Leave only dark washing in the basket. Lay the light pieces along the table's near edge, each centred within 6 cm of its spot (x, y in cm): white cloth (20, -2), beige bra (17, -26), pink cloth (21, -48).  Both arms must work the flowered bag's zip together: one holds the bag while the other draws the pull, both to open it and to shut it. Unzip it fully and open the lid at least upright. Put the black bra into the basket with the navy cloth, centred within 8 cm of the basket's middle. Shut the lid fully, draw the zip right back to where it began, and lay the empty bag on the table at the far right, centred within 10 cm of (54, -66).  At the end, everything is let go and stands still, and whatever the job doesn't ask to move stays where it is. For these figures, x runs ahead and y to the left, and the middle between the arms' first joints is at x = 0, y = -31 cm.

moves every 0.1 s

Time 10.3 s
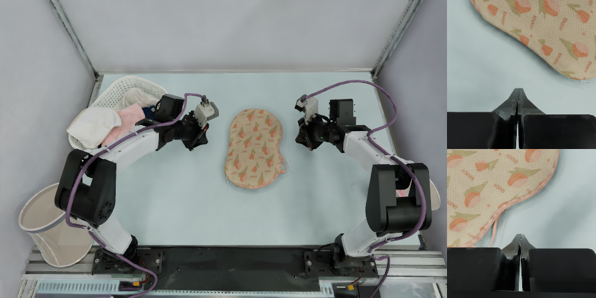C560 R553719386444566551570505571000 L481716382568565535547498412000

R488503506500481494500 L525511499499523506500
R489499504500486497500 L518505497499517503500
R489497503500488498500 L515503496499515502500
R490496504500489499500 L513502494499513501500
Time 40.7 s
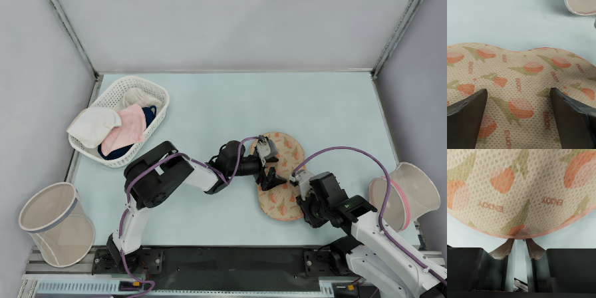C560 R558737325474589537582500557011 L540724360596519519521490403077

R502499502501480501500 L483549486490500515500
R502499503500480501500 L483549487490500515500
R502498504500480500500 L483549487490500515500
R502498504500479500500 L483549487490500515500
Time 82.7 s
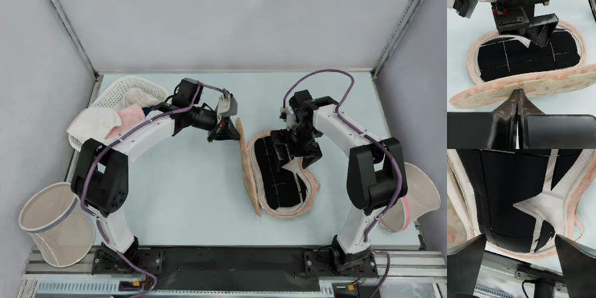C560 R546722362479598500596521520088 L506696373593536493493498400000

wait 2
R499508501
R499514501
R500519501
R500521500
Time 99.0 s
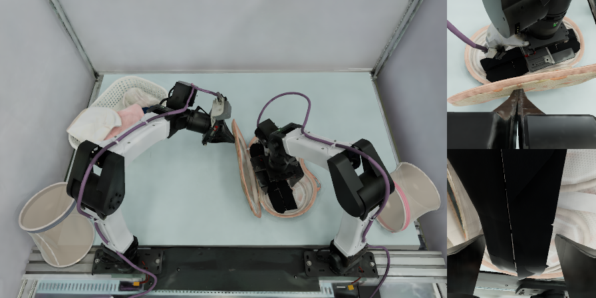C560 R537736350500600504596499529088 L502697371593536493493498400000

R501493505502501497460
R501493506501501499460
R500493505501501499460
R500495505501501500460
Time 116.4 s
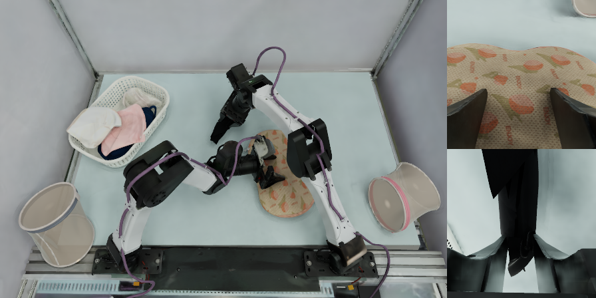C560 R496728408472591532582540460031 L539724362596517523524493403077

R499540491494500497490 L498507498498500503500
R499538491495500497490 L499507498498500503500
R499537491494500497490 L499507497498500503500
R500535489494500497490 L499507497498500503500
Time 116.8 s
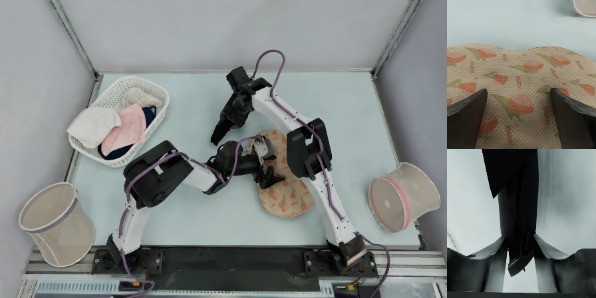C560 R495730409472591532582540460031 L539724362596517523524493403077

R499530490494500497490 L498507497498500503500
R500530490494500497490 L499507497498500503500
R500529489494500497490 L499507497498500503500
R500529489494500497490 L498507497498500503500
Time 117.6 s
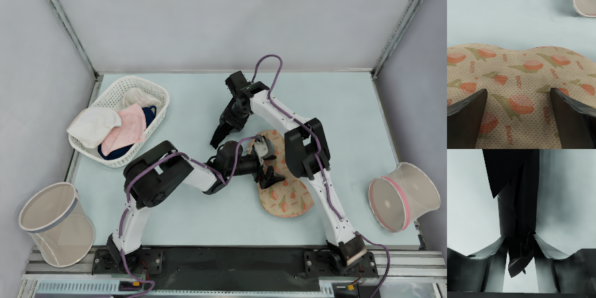C560 R495735407473592529582538458031 L539724362596517523524493403077

R501511495498499498490 L498507497498500503500
R502510495498499498490 L498507497498500503500
R502509495498500498490 L499507497498500503500
R502509495498500497490 L499507497498500503500
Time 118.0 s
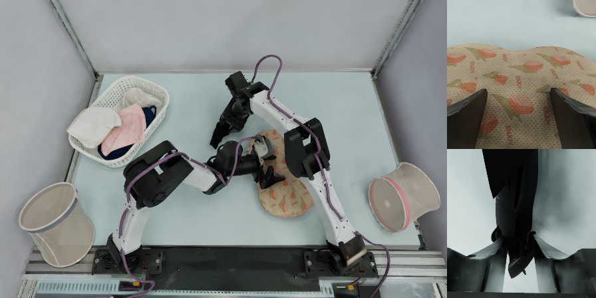C560 R495735408472591530582539458031 L539724362596517523524493403077

R502509495498500497490 L498507497498500503500
R503509495498500497490 L499507497498500503500
R503509495498500497490 L498507497498501503500
R503509495498500497490 L498507497498500503500
R503509495498500497490 L499507497498500503500
R503509495498500497490 L498507498498500503500
R503509495498500497490 L499507497498500502500
R504508495498500497490 L499507497498500503500
R504508495498500497490 L499507497498501503500
R504508495497500497490 L499507497498501503500
R504508495497500497490 L499507497498501503500
R504508495498500497490 L498507498498500503500
R504508495498500497490 L498507498
R504508495498500497490 L498507498498500503500
R504508495498500497490 L498507498498500503500
R504508495498500497490 L498507498498500503500
R504508495498500497490 L499507498498500503500
R504508495498500497490 L499507497498500503500
R504508495498500497490 L499507497498500503500
R504508495497500497490 L499507497498501503500
R504508495497500497490 L498507497498501503500
R503505498498500499534 L499507497498501503500
R502502500499500500534 L498507498498500503500
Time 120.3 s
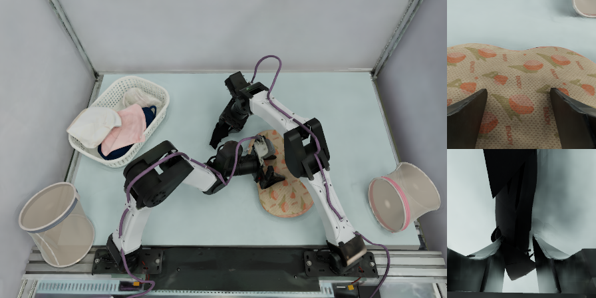C560 R494736407472591530582539458032 L539724362596517523524493403077

R502502500499500500532 L498507498498500503500
R502496501 L498507498498500503500
R500500500 L498507498498500503500
L498507498498500503500
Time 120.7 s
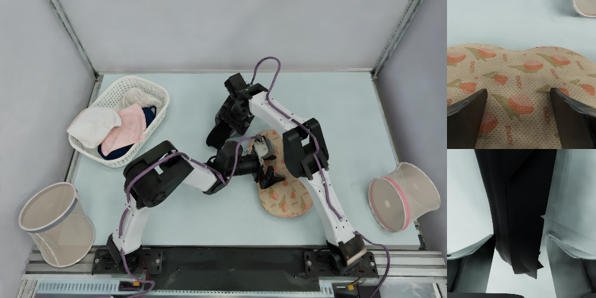C560 R494737407472592529582538458064 L539724362596517523524493403077

R500499500 L498507498498500503500
R501498500 L498507498498500503500
R501497500 L498507498498500503500
R501496500 L498507498498500503500
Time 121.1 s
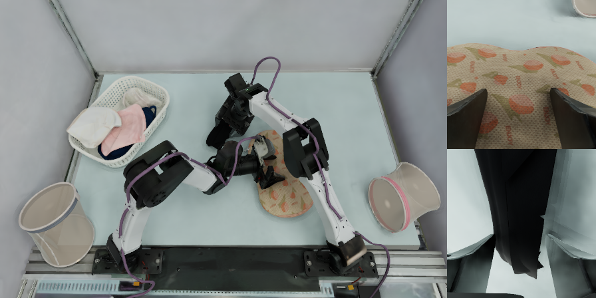C560 R494737407472592529582538458064 L539724362596517523524493403077

R501495500 L499507497498500503500
R501494500 L499507497498501503500
R502493500 L499507497498501503500
R502492500 L498507497498500503500
R502493500 L498507498498500503500
R504479497 L498507498498500503500
R507465494 L499507497498500503500
R510452490 L499507497498500503500
R513439487500499500500 L498507497498500503500
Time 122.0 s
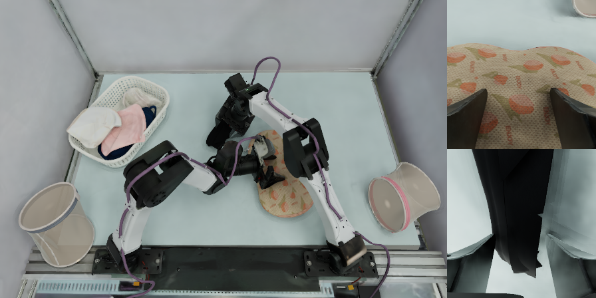C560 R495738406474593526583536457064 L539724362596517523524493403077

R515431486502492498479 L498507497498501503500
R510431493505492500478 L499507497498501503500
R508424498509486501484 L499507497498501503500
R508433497510481501500 L498507498498500503500
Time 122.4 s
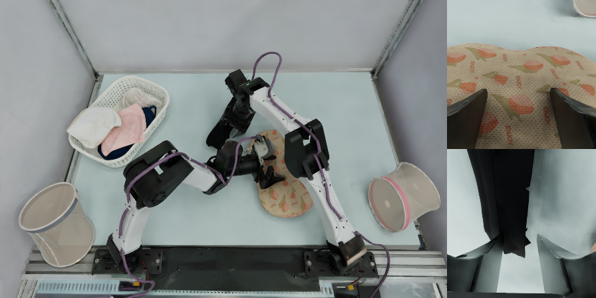C560 R498732402477595521588530462043 L539724362596517523524493403077

R509440495510476500500 L498507498498500503500
R508450494509473499500 L498507498498500503500
R508456494509472498500 L498507498498500503500
R507460495509471498500 L498507498498500503500
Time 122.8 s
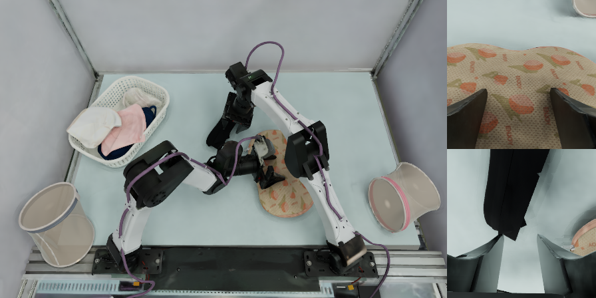C560 R500725400476595520594528481043 L539724362596517523524493403077

R507472493507470497500 L498507498498500503500
R508481491505470496500 L498507498498500503500
R507483491504470495500 L498507498498500503500
R507481491505470496500 L498507497498500503500
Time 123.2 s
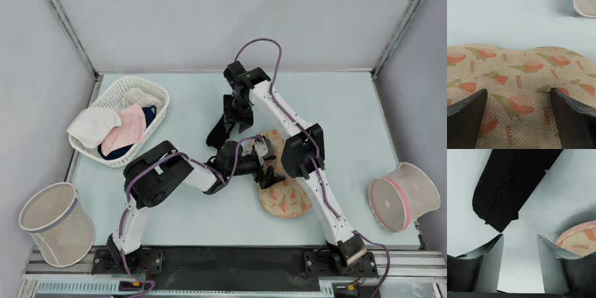C560 R502724399477596517597522508043 L539724362596517523524493403077

R507477491505470496500 L498507497498500503500
R509477488504470496500 L499507497498501503500
R509476490505470496500 L499507497498501503500
R509478491505470496500 L498507497498501503500
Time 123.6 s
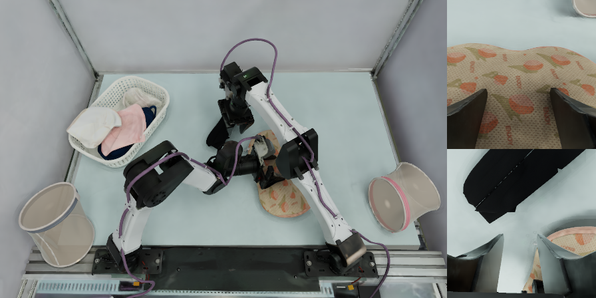C560 R503724396479597512592515537043 L539724362596517523524493403077

R509479491505470496500 L498507498498500503500
R508479493505471496500 L498507498498500503500
R508479495506471496500 L498507498
R508479496506471496500 L498507498
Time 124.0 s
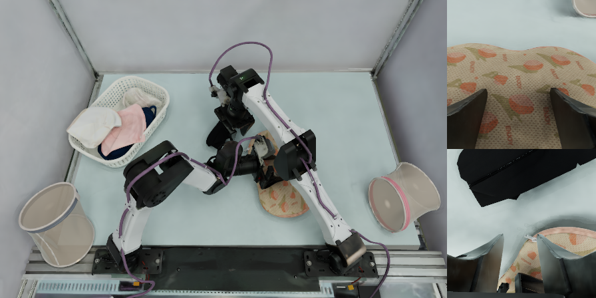C560 R504725393482598508579510561043 L539724362596517523524493403077

R508479497506471496500 L498507498498500503500
R509481497506471496500 L498507498498500503500
R510483497506471495500 L498507498498500503500
R512490497505473495500 L499507498498500503500
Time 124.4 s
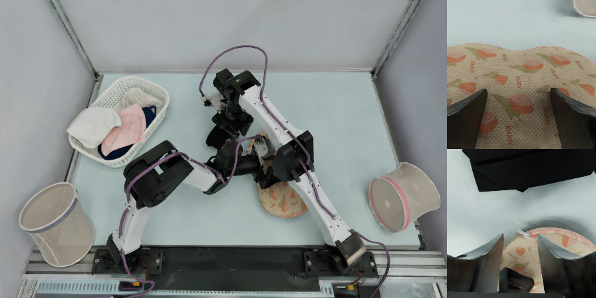C560 R505725391486599505563505578043 L539724362596517523524493403077

R513496496504477496500 L499507497498500503500
R512495497504482498500 L498507497498500503500
R502477511511488505500 L499507497498501503500
R497470518512493508500 L498507498
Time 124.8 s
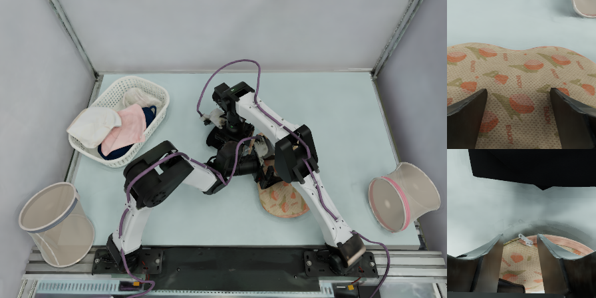C560 R510735386495600497546505589043 L539724362596517523525492403077

R500474515510497507500 L498507498
R500474513508498506500 L498507498
R502474510507499506500 L498507498
R501471511508499506500 L498507498
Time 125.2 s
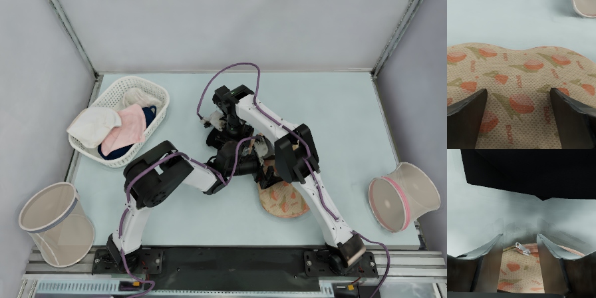C560 R510738386495600497544505590043 L539724362596517523525492403077

R502473510507500506500 L498507498
R500468510507500506500 L498507498
R499463513508500507500 L498507498
R499462512508500507500 L498507498
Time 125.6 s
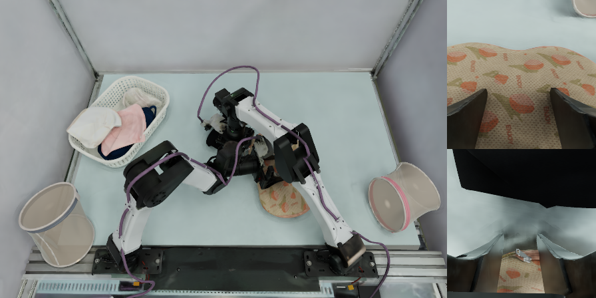C560 R510740385496600496543505590043 L539724362596517523525492403077

R499462512508500507500 L498507498
R499462512508500507500 L498507498
R498462511508500507500 L498507498
R499463511508501506500 L498507498
R500469509506501505500 L498507498
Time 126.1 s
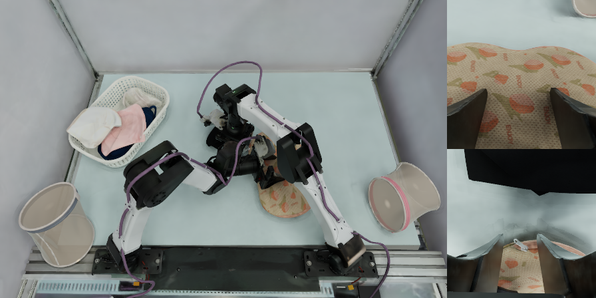C560 R510735387492600501543502590043 L539724362596517523525492403077

R501480506504501503500 L498507498
R501492503 L498507499
L498507498
R499501499 L498507498
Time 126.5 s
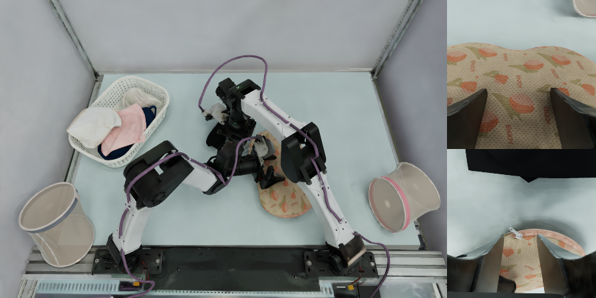C560 R510731389490599504543501590043 L539724362596517523525492403077

R498501499 L498507498
R498501499 L498507499
R499501499 L498507498
R498501499 L498507498
L498507498
L498507498
L498507498
R501502499 L498507498
R501503499 L498507498
R501503499 L498507498
R501503499 L498507499
R501503499 L498507498
R500503499 L498507498
R500503499 L498507498
R500513499 L495517496496500506500
R500522500499499500500 L492525493495500508500
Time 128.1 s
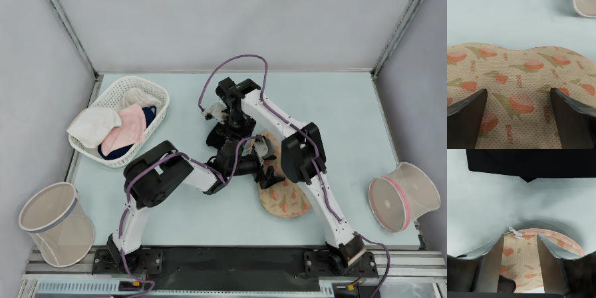C560 R510731389490599504543500590043 L539724362596517523525492403077

R500527500 L490531492493500509500
R500525499 L489535490492500510500
R499519501 L487539489491500512500
R499515501 L486542489491500513500
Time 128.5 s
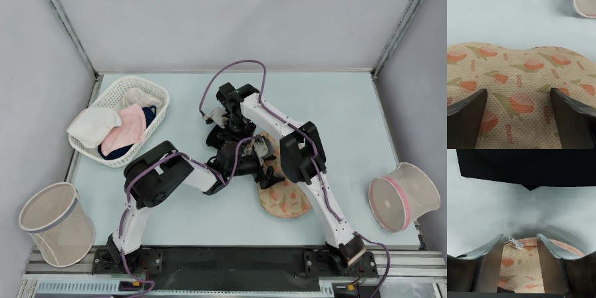C560 R511735388491600503543501590043 L539724362596517524525492404077

R500512501 L485544488490500514500
R500510500 L484547487490501515500
R500509499 L483549486489501515500
R500508499 L482552486488501516500
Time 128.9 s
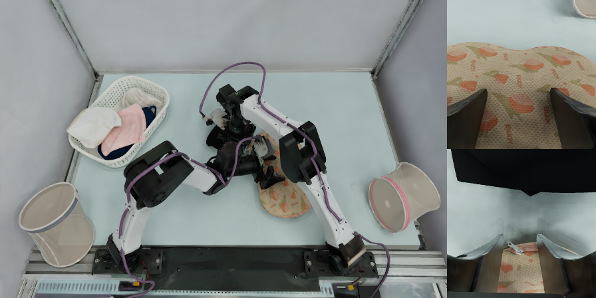C560 R511738388491600503543501590043 L539724362596517524525492404077

R500508499 L481554485488500517500
R500505499 L482553486488501517500
R499503500 L482553486488501517500
R500502500 L483552486488501516500
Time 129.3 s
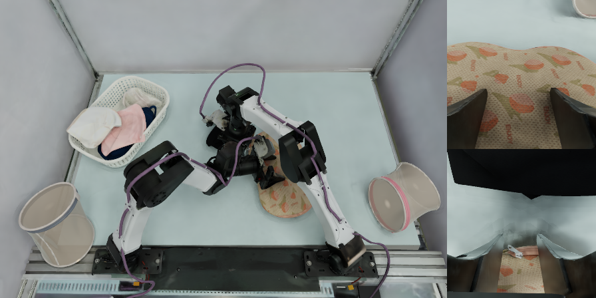C560 R511739388491600503543501590043 L539724362596517524525492404077

R500502500 L482554485488501517500
L481554485488501517500
R499498501 L482553485488501517500
R499496501 L482553485488501517500
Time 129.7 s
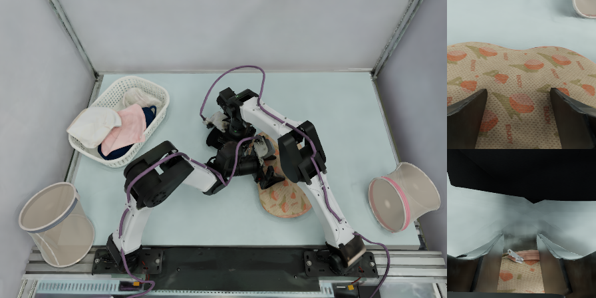C560 R511740388491600502542501591043 L539724362596517524525492404077

R499495501 L482553485488501517500
R499495501 L482554485488501517500
R499495501 L482554485488501517500
R499496501 L482553485488501517500
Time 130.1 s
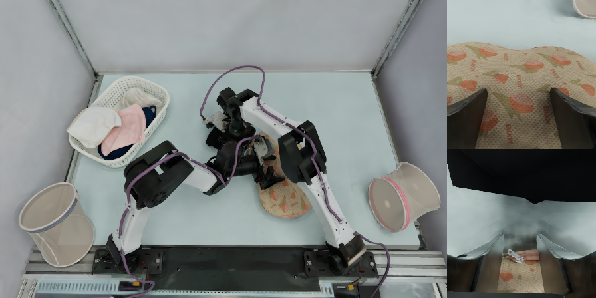C560 R511740388491600503542502591043 L539724362596517524525492404077

R500496501 L482554485488501517500
R500497500 L482554485488501517500
L482554485488501517500
L482554485488501517500
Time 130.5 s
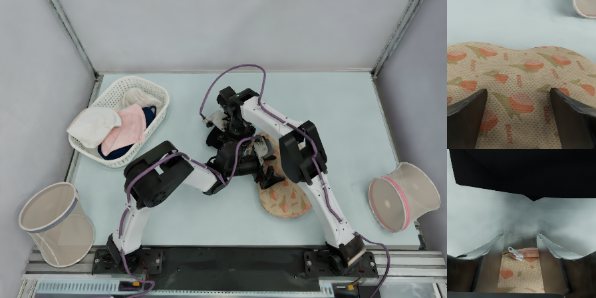C560 R510739388490599503542501591043 L539724362596517524525492404077

L482554485488501517500
L482554485488501517500
L481554485488501517500
R501501500499500499471 L482554485488501517500
R501501500499500499471 L482554485488501517500
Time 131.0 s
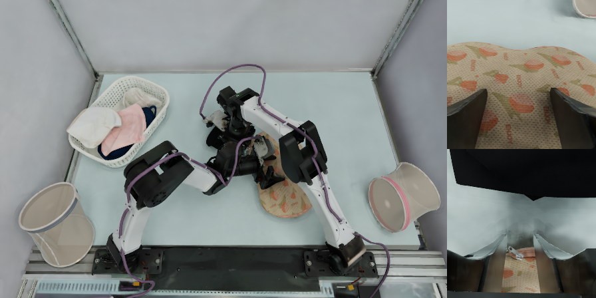C560 R510739388490599503542501591025 L539724362596517524525492404077

R501501500499500499479 L482553485488501517500
L482554485488501517500
L482554485488501517500
L482553485488501517500
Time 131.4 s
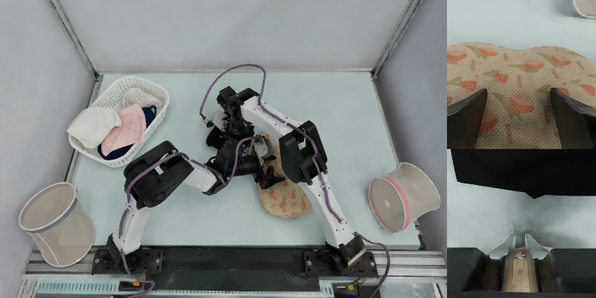C560 R511739388490599503542501591014 L539724362596517524525492404077

L482554485488501517500
R501503502500501499500 L481554485488501517500
R503505503500502499500 L481554485488501517500
R504506505501504499500 L482553485488501517500
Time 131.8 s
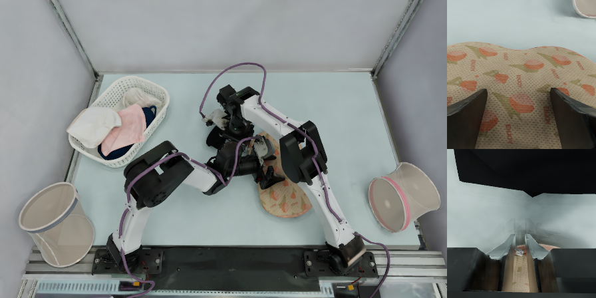C560 R510738388490599504542501591014 L539724362596517524525492404077

R505506508501505499500 L482553486488501517500
R507506511502507499500 L482553485488501517500
R508506514502509499500 L482554485488501517500
R509507514502511498500 L481554485488501517500
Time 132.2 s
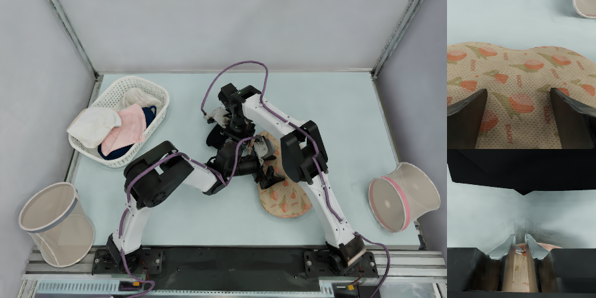C560 R511737390489599505546501589014 L539724362596517524525492404077

R508507514501513498500 L482553485488501517500
R509508515501515498500 L482553485488501517500
R510508515501518498500 L482553485488501517500
R512508517501521498500 L482554485488501517500
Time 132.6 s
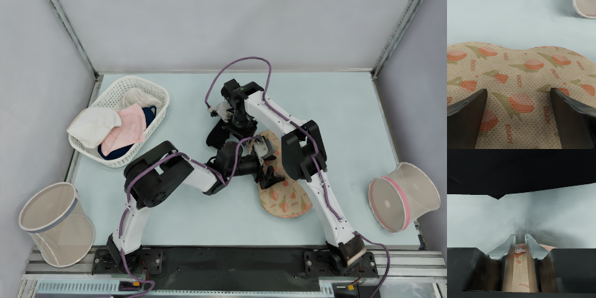C560 R512737393489599506557501582014 L539724362596517524525492404077

R514508518501523498500 L482554485488501517500
R516509519501524497500 L482554485488501517500
R518509519501524497500 L482554485488501517500
R519509518501523497500 L482554485488501517500
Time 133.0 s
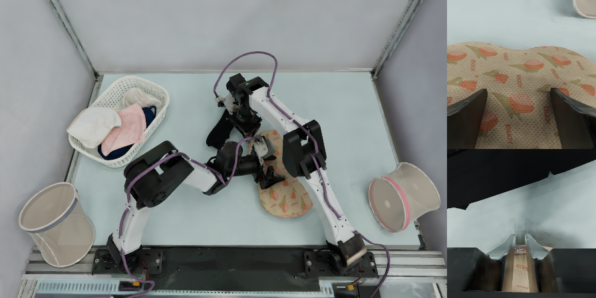C560 R514737398489599509570502571014 L539724362596517524525492404077

R520509516501523497500 L482554485488501517500
R522510513499523495500 L482554485488501517500
R525510509497523494500 L481554485488501517500
R527510508496523493500 L481554485488501517500
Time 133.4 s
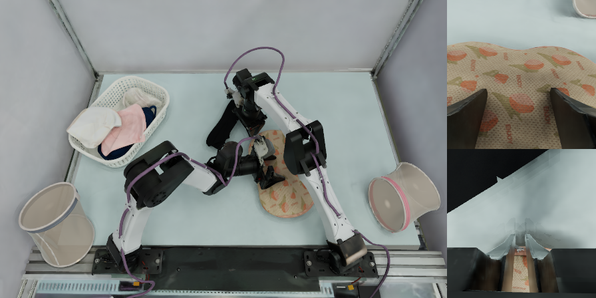C560 R519737402491599511584502554014 L539724362596517524525492404077

R527510507496523493500 L482554485488501517500
R526509509498523494500 L482553485488501517500
R525508512500523496500 L482553485488501517500
R527510506498523495500 L482554485488501517500
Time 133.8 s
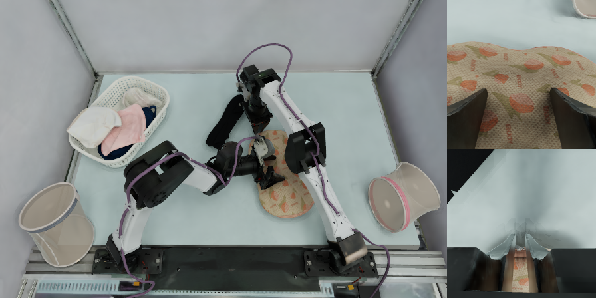C560 R524737406493599511593503536014 L539724362596517524525491404077

R529511502496523494500 L482553485488501517500
R529510501496523494500 L482553485488501517500
R530510500496522494500 L482554485488501517500
R531510496494521494500 L482554485488501517500
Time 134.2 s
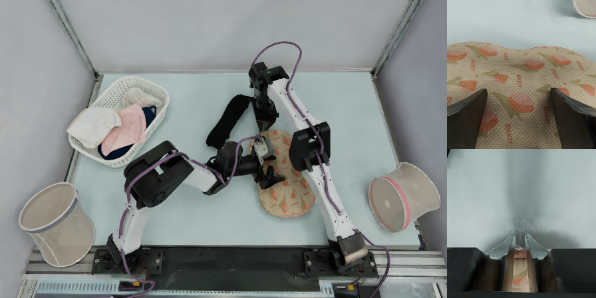C560 R529737408495599511598503517014 L539724362596517524525491404077

R531511492492521493500 L481554485488501517500
R530507490492520493500 L482554485488501517500
R529506490492519493500 L482553485489501517500
R526506495495519495500 L482553486489501517500
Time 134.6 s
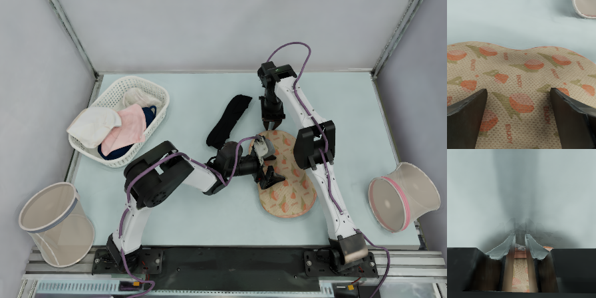C560 R534738407497600508600503502014 L539724362596517524525491404077

R524506501498520496500 L482553485489501517500
R524507500498520496500 L482553485489501517500
R524503498498521496500 L482553486489501517500
R524496496499521497500 L482552486489501517500
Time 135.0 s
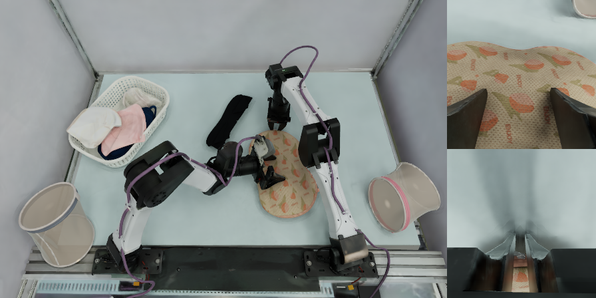C560 R540741407499600503598502482014 L539724362596517523525491404077

R525495495499522497500 L482552486489501517500
R526495494499523497500 L481553486489501517500
R526495493499524497500 L481553486489500517500
R525495492499525498500 L481553487489500517500
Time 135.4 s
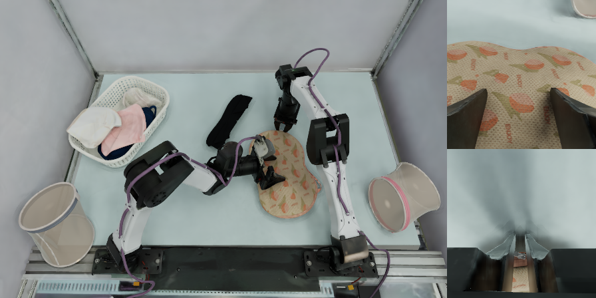C560 R546741405499600501593501463014 L539724362596517523525491404077

R523495491499525498500 L482552487489500517500
R521495491499526498500 L483551487489501516500
R519495490499527498500 L482552486489501517500
R518495489499527499500 L482553486489501517500
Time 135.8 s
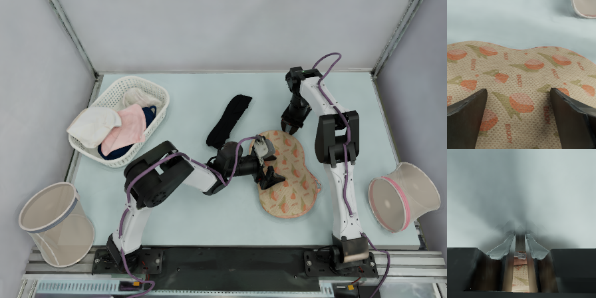C560 R552741403500600498582499442014 L539724362596517523525491404077

R518494487500527499500 L482553486489500517500
R517494486500527500500 L482553487489500517500
R517494485500526500500 L481553487489500517500
R514494484499524500500 L482552487489501517500
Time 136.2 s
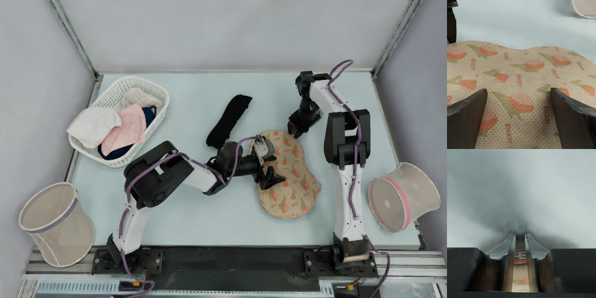C560 R556741399499600497565498424014 L539724362596517523525491404077

R513494483499523501500 L482553486489501517500
R511494482499522501500 L482553486489501517500
R510494480499521501500 L481553486489500517500
R509494478499520501500 L481553487489500517500
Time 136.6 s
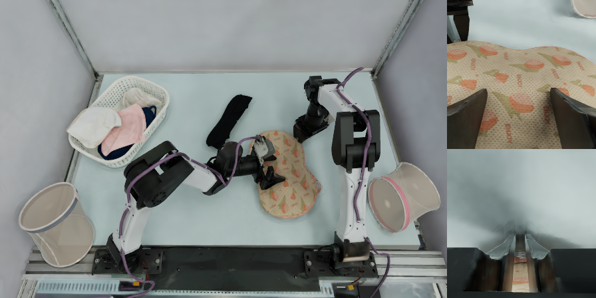C560 R560741394497600496549498413014 L539724362596517523525491404077

R507494477499520501500 L482553487489500517500
R505494476499519502500 L482552487489501516500
R503495476498518503500 L482552487489501517500
R502495474498516504500 L482553486489501517500
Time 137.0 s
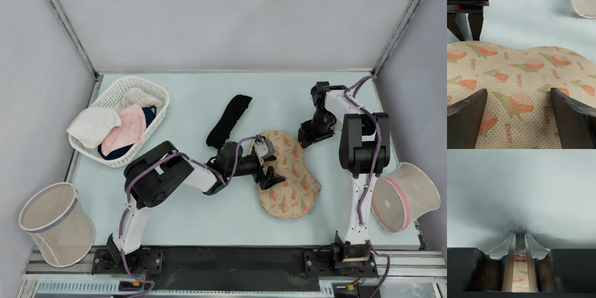C560 R562740389495600497534498406014 L539724362596517523525491404077

R501496473497514504500 L482552487490500517500
R500496471497512504500 L481554487489500517500
R499496472497510504500 L481553487489500517500
R498497471497508505500 L482552487489501517500
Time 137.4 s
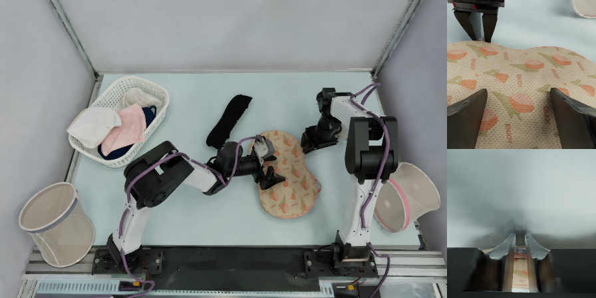C560 R563740385493600497524499403014 L539724362596517523525491404077

R497497470497507505500 L482552487489501517500
R497497469497506506500 L482552487489501517500
R497498468496505506500 L481553486489500517500
R497498469496505506500 L481554487489500517500
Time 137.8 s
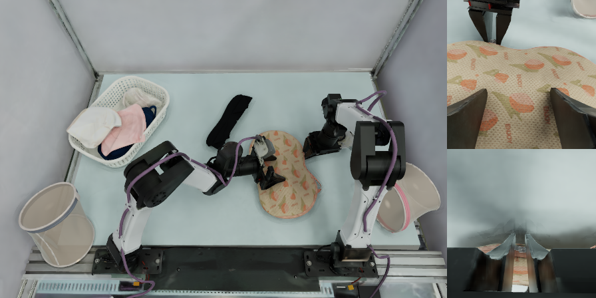C560 R564739379488599498518500402014 L539724362596517523525490404077

R498498470497504506500 L481553487489500517500
R497498474497503505500 L482552487490501517500
R497499475496503505500 L482552487490501517500
R497499476496502505500 L482552487490501517500
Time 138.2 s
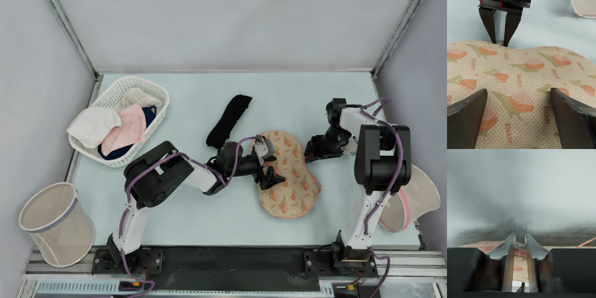C560 R565739375484599499515502401014 L539724361596517523525490404077

R497500475496502504500 L481553487490500517500
R498500474496503504500 L481553487490500517500
R498500473496503504500 L481553487490500517500
R498500473496503505500 L482551488490500516500
